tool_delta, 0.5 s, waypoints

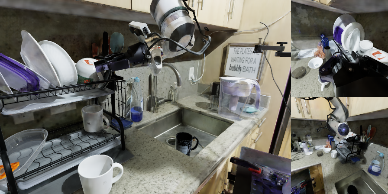R -155 76 566, -92 27 -30, -34 -14 93, 43. Camera 470, 0 30 95, 100 -2 0

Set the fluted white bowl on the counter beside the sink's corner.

R503504504499500502499
